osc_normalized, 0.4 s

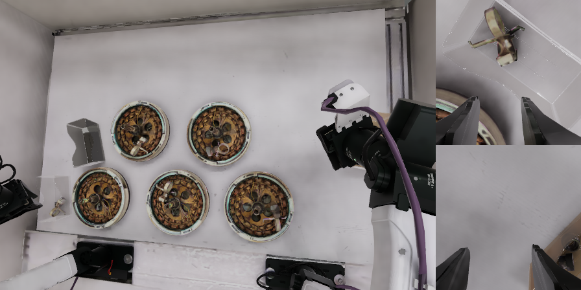R 352 -350 145, 47 30 -83, 52 -85 -1, 45. L 176 457 127, -44 35 -83, 72 69 -9, 30. Camera 292 -197 698, 9 19 -98, 2 -98 -19

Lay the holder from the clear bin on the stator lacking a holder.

[0.000, 0.000, 0.000, 0.000, 0.000, 0.000, -0.02, -0.030, 0.031, -0.068, -0.005, 0.004, 0.053, 0.36]
